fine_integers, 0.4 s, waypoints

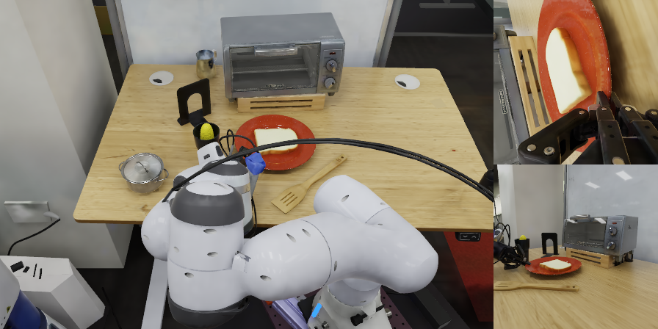R 483 8 27, 43 -76 -49, -25 43 -87, 7. Camera -303 399 969, 61 -29 -73, -42 -91 0
48317,760,2689,-6511,24310,-14185,687

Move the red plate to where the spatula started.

48122,366,6942,-5933,22967,-15910,39
